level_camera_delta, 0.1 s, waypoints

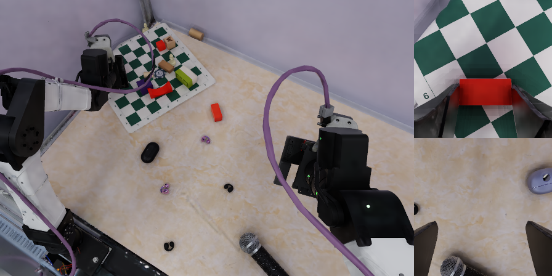R 216 562 158, 16 81 56, 96 -1 -26, 87. L -298 727 539, -9 54 84, 99 -1 11, 50. Camera 753, 1 92 40, 100 -1 0

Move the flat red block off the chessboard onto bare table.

R499499500501500499500 L500500500500499501458
